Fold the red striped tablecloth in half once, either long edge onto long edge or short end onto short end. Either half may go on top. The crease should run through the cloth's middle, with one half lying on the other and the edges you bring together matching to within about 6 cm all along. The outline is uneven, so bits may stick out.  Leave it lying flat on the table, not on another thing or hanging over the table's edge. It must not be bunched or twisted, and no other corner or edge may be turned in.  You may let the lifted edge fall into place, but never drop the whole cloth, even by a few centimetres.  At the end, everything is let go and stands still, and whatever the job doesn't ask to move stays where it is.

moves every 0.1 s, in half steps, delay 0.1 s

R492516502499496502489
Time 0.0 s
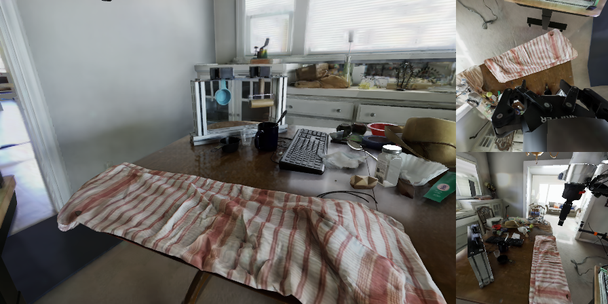C521 R444470385518598494432516571087e342397308

R483532504500492504489
R468564510499482509481
R454590516500474512490
R440620521503464518480
R430640522504458524489
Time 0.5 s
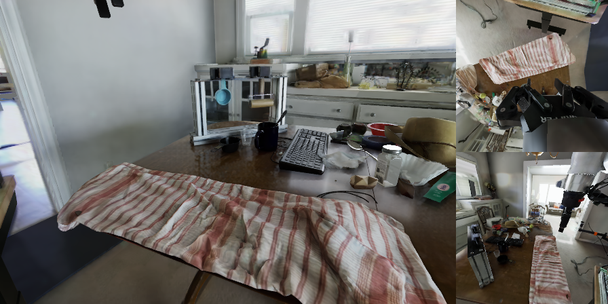C521 R438481386513599494424514564063e345396308

R426650520505454529480
R426654520505454534489
R428654521505454536480
R430654522507454538489
R431656523508454536479
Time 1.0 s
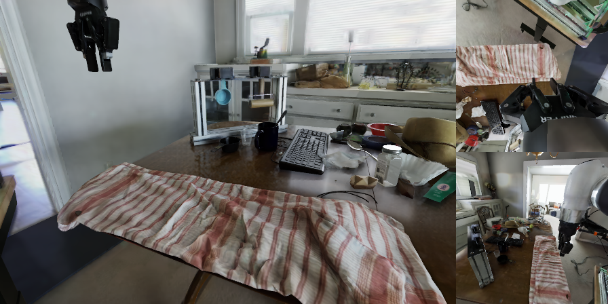C521 R424510389494600496408496540033e355394312

R433658524510454537489
R436660523510456532479
R440662524510458530489
R446664522509460520479
R449668520510460511488
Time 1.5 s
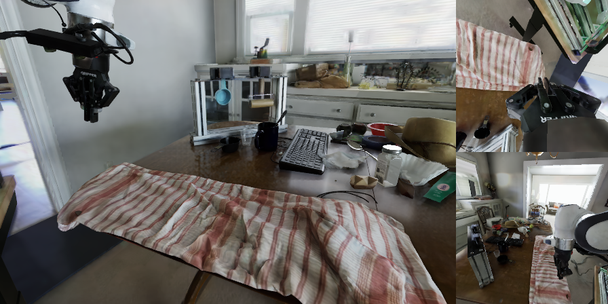C521 R410538392475597498404475513011e372393329

R456666517509466494490
R460662515507470481500
R466638512505476470500
R473614509504482467500
R484584507503488469500
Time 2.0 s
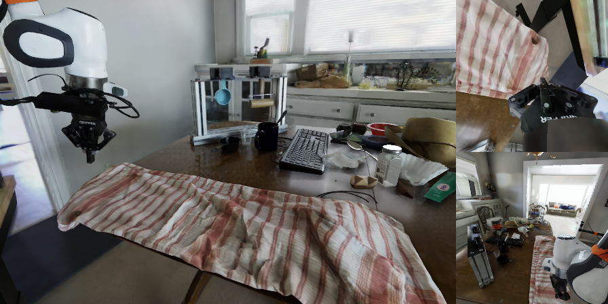C521 R402566395486599499401486495000e383400354

R492564505503492473500
R500542504501496479500
R502528504502498485500
R503514507502500489500
R505506508503502492500
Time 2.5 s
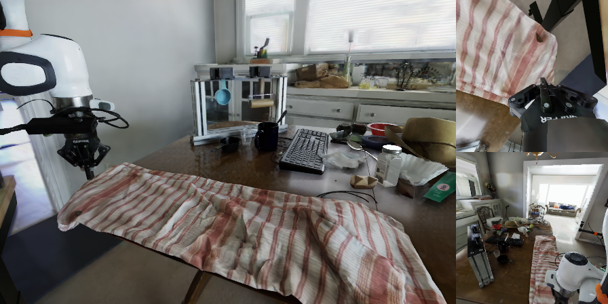C521 R401575395498600499401498490000e385407367

R504500509502504497500
R504498509
R504498509
R504498509
R502498508
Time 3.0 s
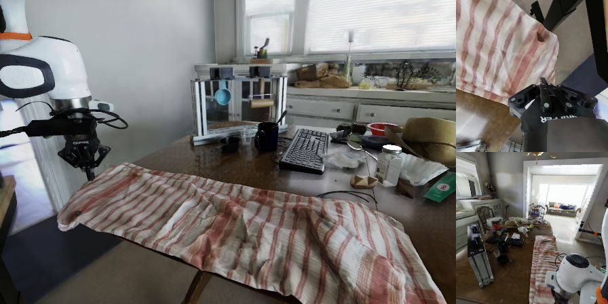C521 R401575395499600499400499491000e385408368

R500500504
hold
hold
hold
hold
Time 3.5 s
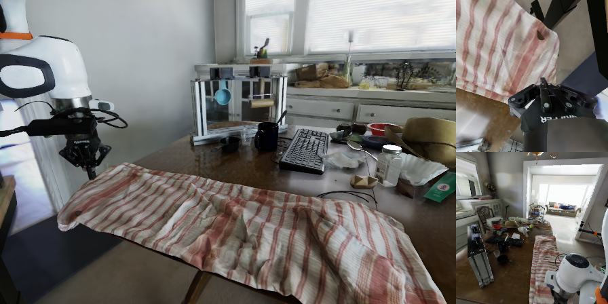C521 R401575396500600500400500492000e385408369

hold
R502506501
R501510503
R502514504
R503518507
R506520506
R506522506500500500500
R507520504
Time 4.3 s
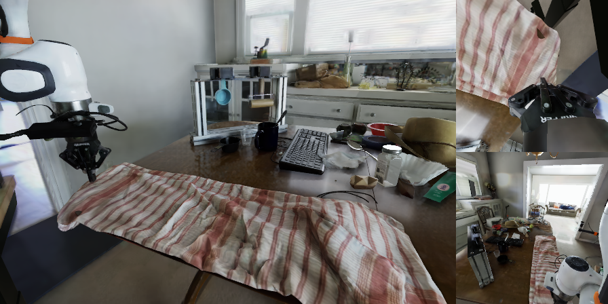C521 R401577396500600500400500491000e387410371

R508520503
R506518502
R506516502
R506516502
R506516502
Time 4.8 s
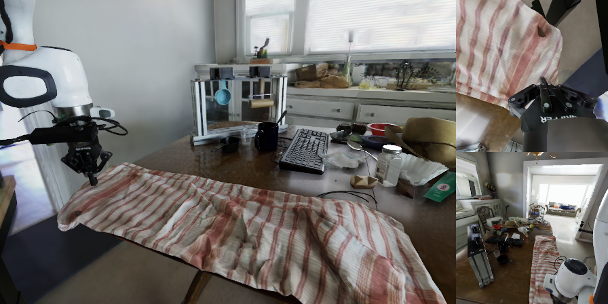C521 R401580397501600499400501492000e388413374

R506516502
R506516502
R506520502
R500500500500500500500
hold
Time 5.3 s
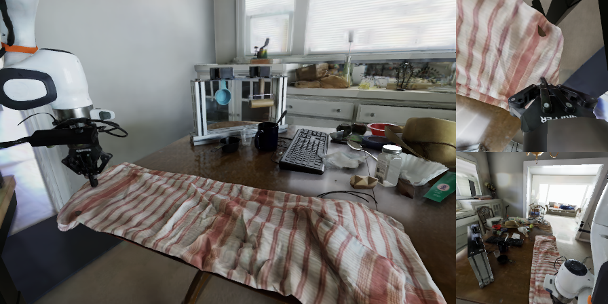C521 R401581397501600500400501492000e390414374

R500498500
hold
R503502499
R506506499
R521506497
R538506496
R554506494499500502500
R566506492
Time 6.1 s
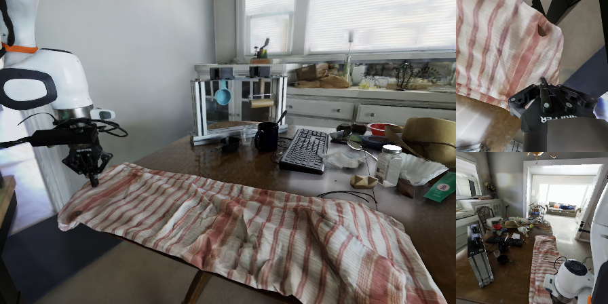C521 R402581397502600500400502493000e390414374

R563508490
R552508488498498506500
R534496488497496508540
R516482489496496507540
R481466493497494505540
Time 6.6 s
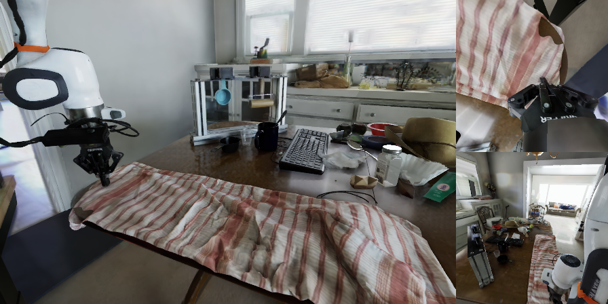C521 R410581397502600501400502496013e392413373

R444452495497494505537
R426458498498494503528
R422466496498496503518
R444480491498498503509
R465492488
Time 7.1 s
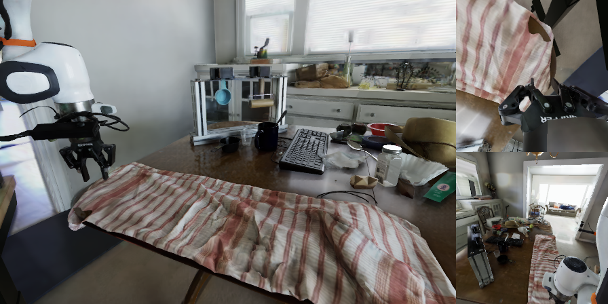C521 R399577398501600500400501493050e386411372

R487494487
R497492489
R501492491
R501492491
R501492491
R501492491
R503492492
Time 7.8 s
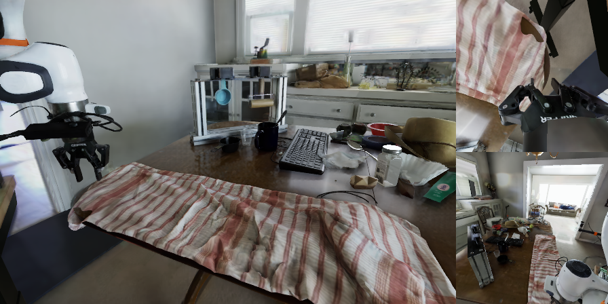C521 R398578397501600499400500493050e384410372

R500492496
R501492498
R498492499
R497496501
R497498501
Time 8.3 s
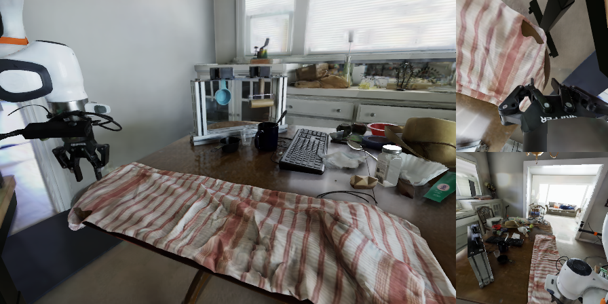C521 R398577397500600500400500494050e384409371

hold
hold
hold
hold
hold
R499506502
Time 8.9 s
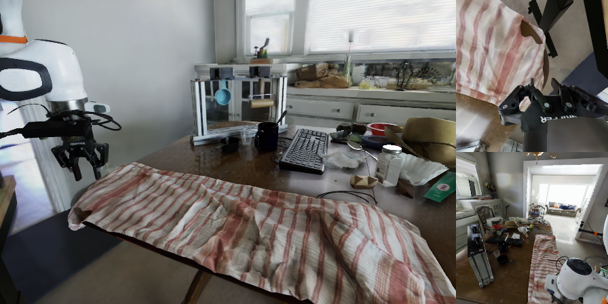C521 R398576397500600500400500493050e384409371

R498510503
R495514504
R494520506
R494524506
R496528507
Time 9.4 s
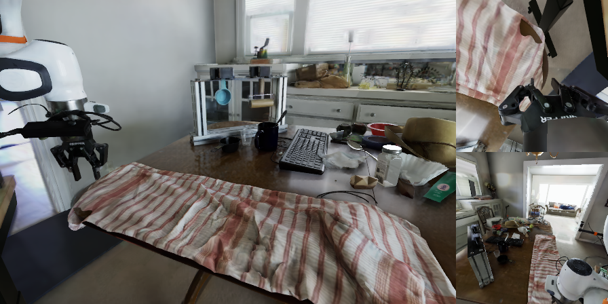C521 R396577397499600499400499492050e385409371

R499530509
R504530509
R504530509
R505532508
R504532509
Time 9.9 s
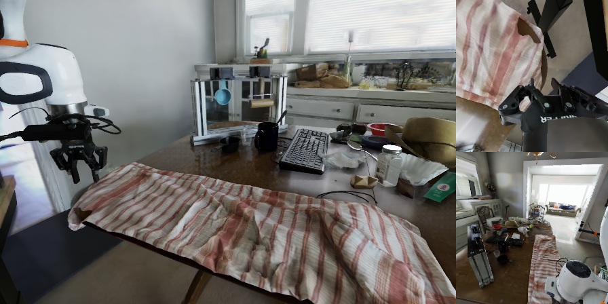C521 R396579397498600499400498492050e386411373

R504532509
R505532510
R505530510
R504530509
R504530509e528536527
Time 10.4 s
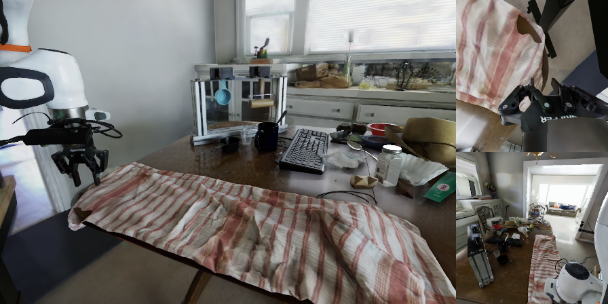C521 R396581397498600499400498492050e388413375

R504528509e526534526
R504528509
R500500500500500500500
hold
hold
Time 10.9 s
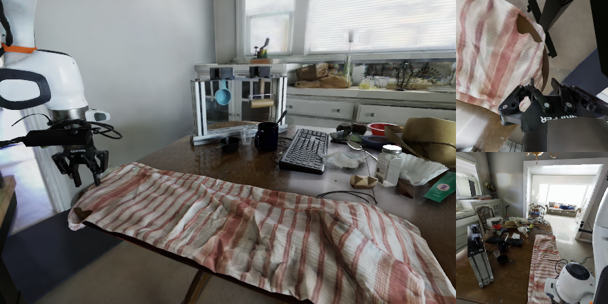C521 R396582397499600500400499492050e389414375

hold
hold
hold
R499506502500502500460
R500510504500500500460
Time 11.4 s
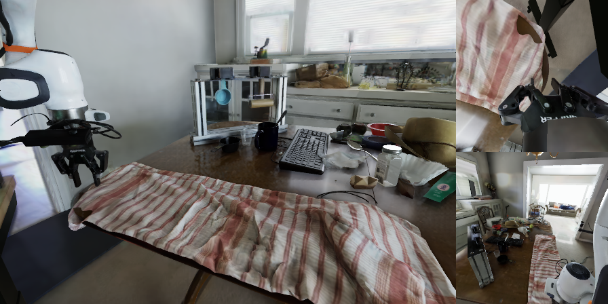C521 R396581397499600499400499492046e389414375

R498510503500500500460
R497512501500500500464
R494512498499500502474
R497512498499500502484
R500512496498500499492
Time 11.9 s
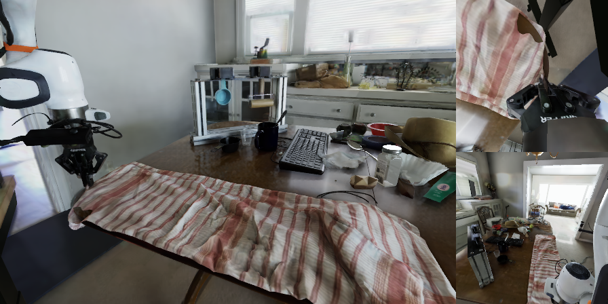C521 R396581398499600500400499492008e389414375

R499512497498500499492
R501512498500500500492
R501510498
R503508499
R503508499
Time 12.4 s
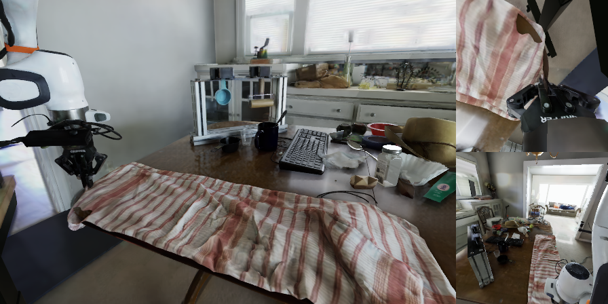C521 R396582397498600500400498493008e390415375

R503506499
R503506499
R503500499
R503492499503498502492
R503478499508500510492
R504462498513498517492
R510442495517498525492
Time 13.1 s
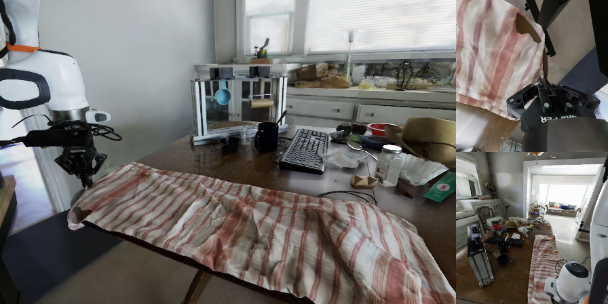C521 R395581398494600503400494493008e396414370

R519426488520498529492
R525412483521500530492
R528406475521498530492
R531404465522498528492e494434329
R533406459522498528492e468436340
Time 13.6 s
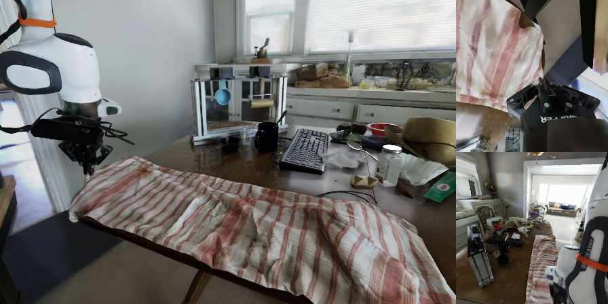C521 R398569400474595518403475493008e409408347

R540408452525500528492e443438358
R546408446525504528492e420440379
R555406443524506525492e398440403
R562406440524510522492e392446420
R564406436522512518492e392456420
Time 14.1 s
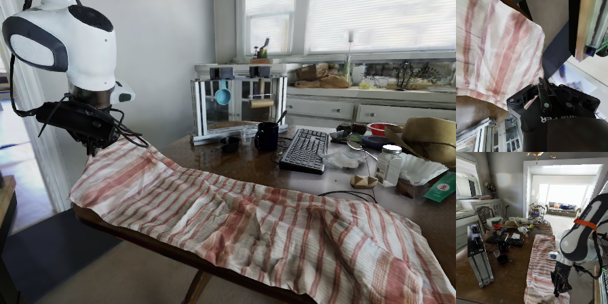C521 R407553396460584536408461490008e404401322

R564406436518514516492e403468410
R567396438516516512492e402482386
R569384439514518511492e397494367
R577360442512522507492e382508345
R584338449511526505492e369520337
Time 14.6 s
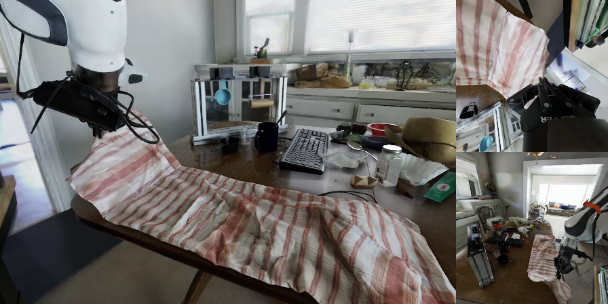C521 R419537388459578548410457493008e388397305

R593328454508530498492e364530348
R593328457506530494492
R592346459501528491492
R590364458496526491492
R600384454492524490492e457524456
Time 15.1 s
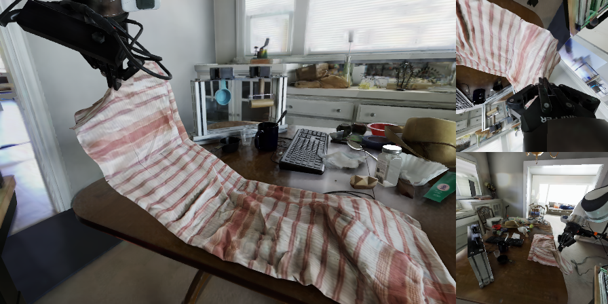C521 R440506380475576560407463508008e369401284

R609400451488524490492e483518470
R621416446485524490492
R631428443485526490492
R641448438485526490492e541488517
R650466434482526491492e558482527
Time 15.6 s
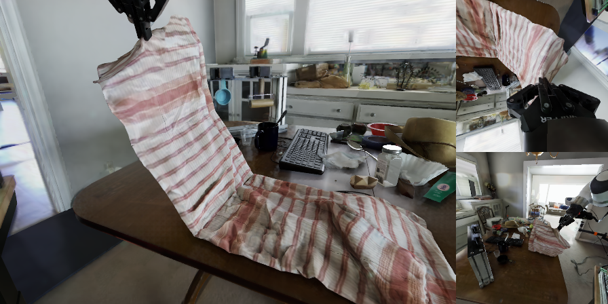C521 R465485370495579561406476525008e364404280

R660490433480526490492
R669506441479528489492
R677528444476534490492
R679542445472538492492
R679558445469540492492
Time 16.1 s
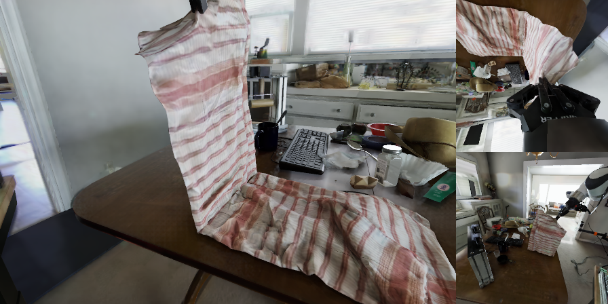C521 R494481356515582556411487543008e374402285

R676568446468540494492e619466637
R660572452470536495492e617476637
R641568456470532495492
R630566459470530495493
R597542469474524496493
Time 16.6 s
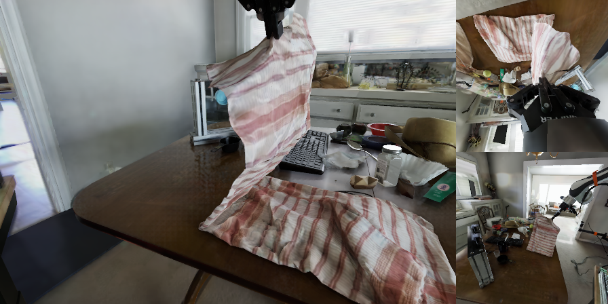C521 R521494347528586542421496561008e392400298

R600544466476524497493
R608562459475526498493
R623586452475528498493
R627612460477528499493
R628630465481526500493
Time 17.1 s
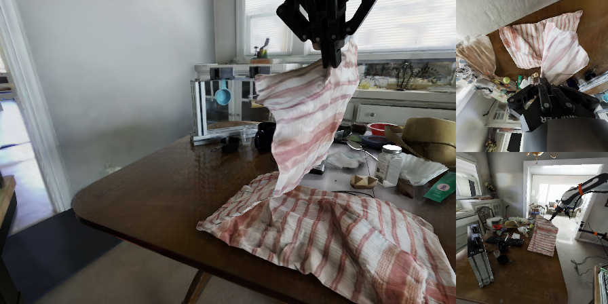C521 R540506337535591523431508572008e409407303

R623644469480526502493
R620648471478524501493
R613650474476524501493
R608650478475524503493
R602652481472522506493
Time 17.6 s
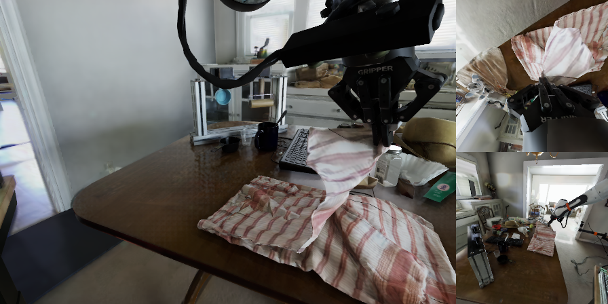C521 R558535328535594506442516580008e430426306

R592660482470520510493
R578652485470518514493e585660582
R570640490470516514493e571668583
R560612495474512512493
R553590503477510509493
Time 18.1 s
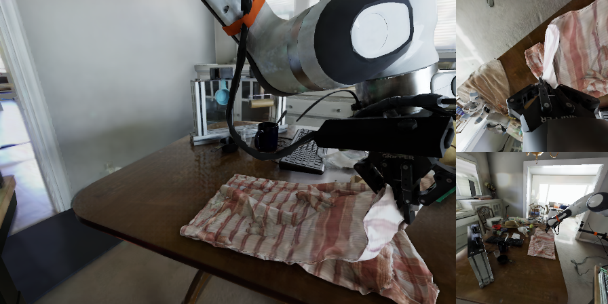C521 R567564324525596489447522582008e445450315

R545560504482508505493
R537538505486506503493
R530514505488504500493
R525498506491502499493
R518490509492502497493
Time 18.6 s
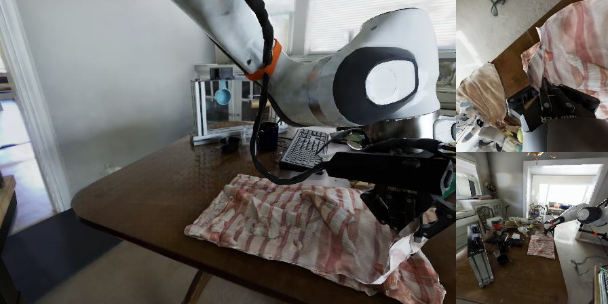C521 R571575323520597484449525582008e448466320

R515486510492500497493
R510486511493500500493
R507488511493500500493
R506490513493500500493
R504494509
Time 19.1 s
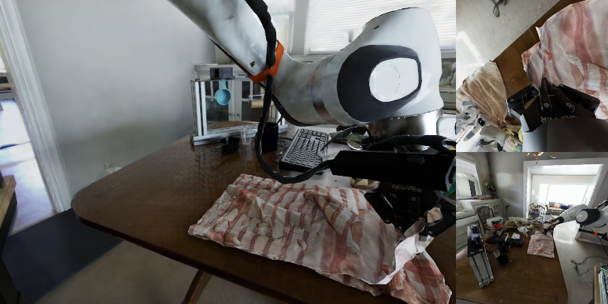C521 R573573324521596482449527581008e449468322

R502498504
hold
R499502494
R499502494
hold
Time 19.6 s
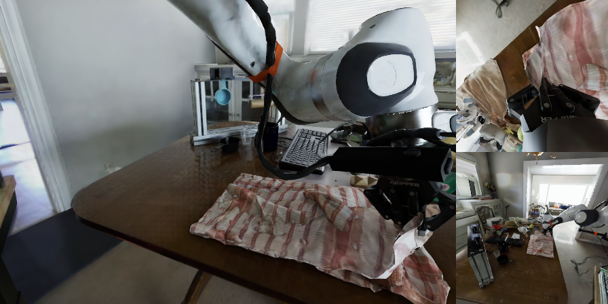C521 R573573324521596480449528581008e449469323

hold
hold
hold
R498498499503500499538
R498498499503500499538
R500498500503500499535
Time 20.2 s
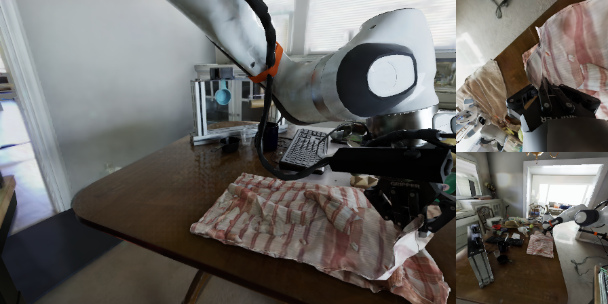C521 R573573324521596480450528582019e449469323

R498498503503500499526
R498498506503498499516
R498500506501498498507
R498500506
hold
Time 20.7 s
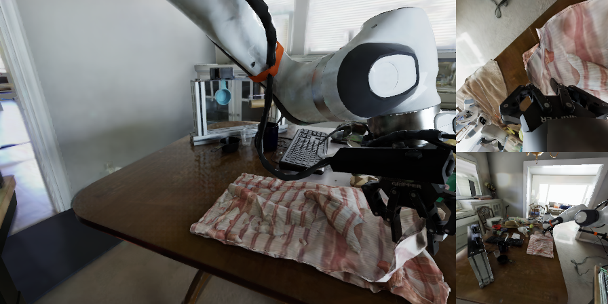C521 R573573324521596481450528582045e449469323

R496500500
R497498498
R497496498
R498494499
R498496499
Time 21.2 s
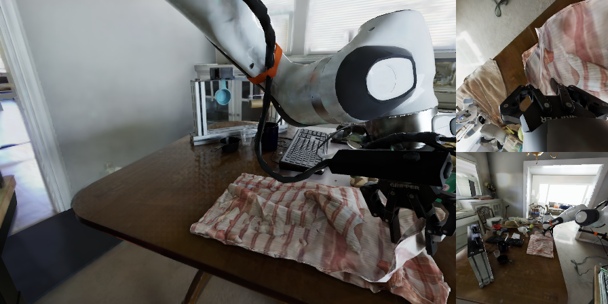C521 R573573324522596481449528581045e449468322

R497478501501500503500
R497462501502500504500
R494426501505500508500
R487398501507500511500
R473364509511500516500
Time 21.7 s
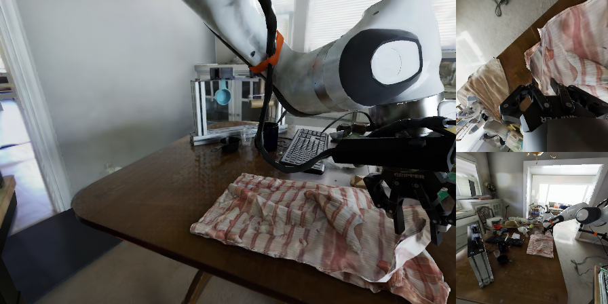C521 R574565324521596482450527582045e448462321

R460344515514498518500
R439338525517496522500
R421340531518494523500
R399354540520494524500
R381368546520494524500
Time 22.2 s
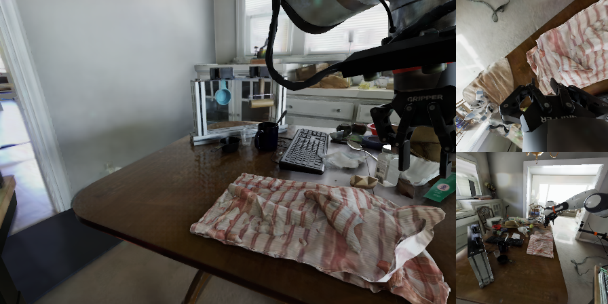C521 R567535329513599490449515584045e442443319

R377396545517496522500
R378420544515496521500
R398448535513496517500
R416468528510496514500
R447484514508496510500
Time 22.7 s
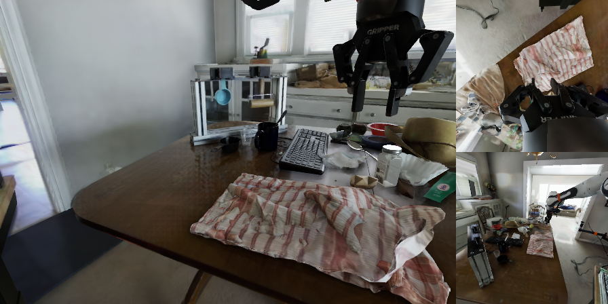C521 R549519337503600497447504585045e433426317

R468494506507498507500
R485496502507498504500
R496496502508498503500
R501496503508498503500
R504494505509498501500
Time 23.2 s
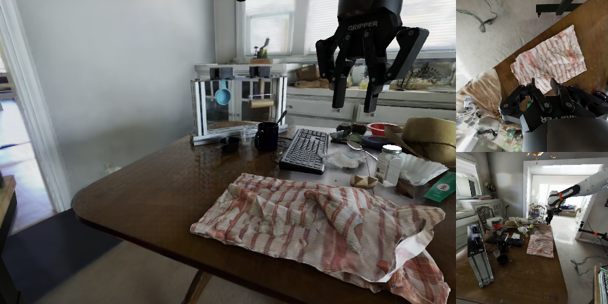C521 R545519337500600498447502584045e430421317

R505494503506498502500
R506494502
R508496503
R505498503
R505500503
